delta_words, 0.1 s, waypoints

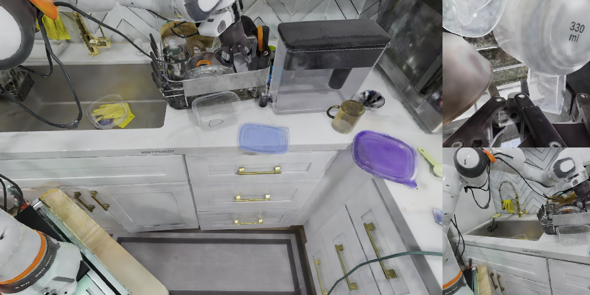R 68 454 683, 31 95 3, 94 -31 12, 38. Camera 569, 0 79 61, 100 0 0

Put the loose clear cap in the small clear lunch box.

R right 1 up 35 near 8 tipaway 4 ccw 5 tipright 4 close 1
